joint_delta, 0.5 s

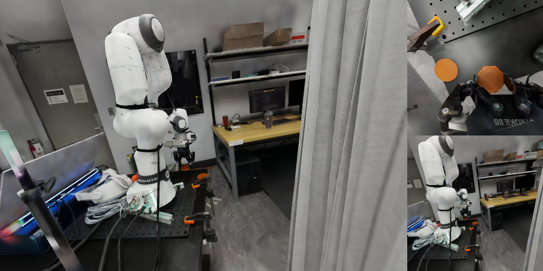R joints 64 1 11 -172 1 164 4, 65 256 49, -5 -14 -99, -95 32 0, 63. Camera 295 -533 468, -11 95 -28, 99 7 -13

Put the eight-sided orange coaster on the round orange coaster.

R456445460490517452452459
